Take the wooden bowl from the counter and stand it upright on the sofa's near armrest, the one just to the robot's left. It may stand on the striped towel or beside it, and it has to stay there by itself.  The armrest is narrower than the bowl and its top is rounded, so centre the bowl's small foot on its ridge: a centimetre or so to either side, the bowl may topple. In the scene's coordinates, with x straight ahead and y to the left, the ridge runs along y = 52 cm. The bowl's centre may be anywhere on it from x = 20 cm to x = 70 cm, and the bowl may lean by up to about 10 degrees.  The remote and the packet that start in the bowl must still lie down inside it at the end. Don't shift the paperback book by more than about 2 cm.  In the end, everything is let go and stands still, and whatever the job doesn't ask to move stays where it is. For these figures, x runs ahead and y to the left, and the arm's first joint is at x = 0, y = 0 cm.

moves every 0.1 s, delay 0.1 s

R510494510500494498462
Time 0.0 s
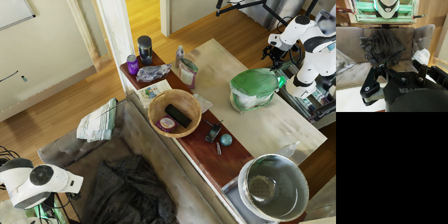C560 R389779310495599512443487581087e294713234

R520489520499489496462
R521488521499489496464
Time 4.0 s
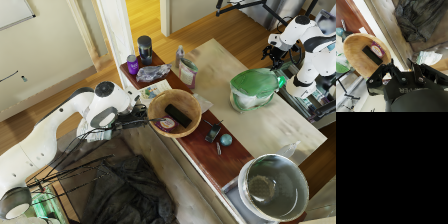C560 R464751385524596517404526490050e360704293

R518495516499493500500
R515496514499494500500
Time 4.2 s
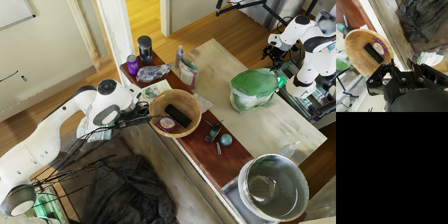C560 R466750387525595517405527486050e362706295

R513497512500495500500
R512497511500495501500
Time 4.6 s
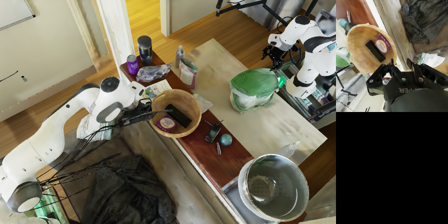C560 R470750390526595517406529482050e365708298

R509497510500496501500
R506498508500497502500
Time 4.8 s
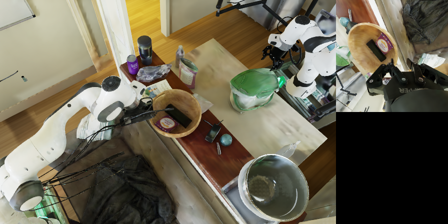C560 R471750391527595517407530480050e366709299

R504498506501498502500
R503498504501498502500
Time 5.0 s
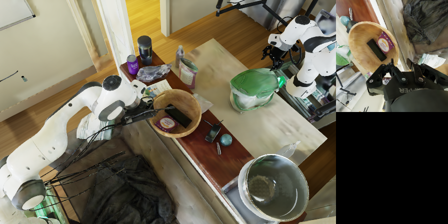C560 R471750392527595517407530480050e367710300

R502498503501498502500
R502498503501498502500
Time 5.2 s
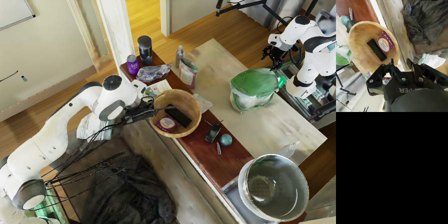C560 R472750392526595517407530480050e367710300

R502498503
R501499503
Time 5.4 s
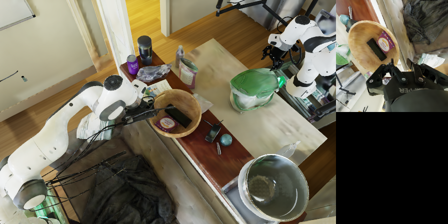C560 R472749392525595518407529479050e368711300

R501500502
hold
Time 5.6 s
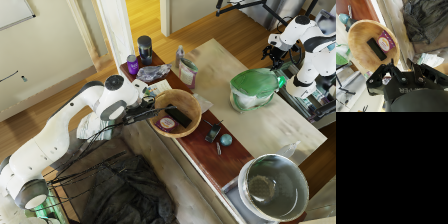C560 R472749393525595518407528478050e369711301

hold
hold
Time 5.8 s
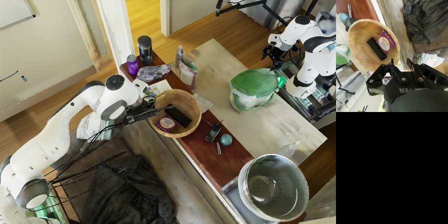C560 R472749393525595518407528478050e369711301

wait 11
R501510500
R502521501
R505529503
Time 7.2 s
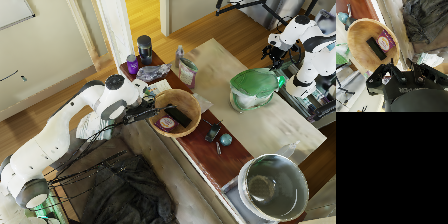C560 R472751393524595518406527478050e369712301

R507531505
R508527507
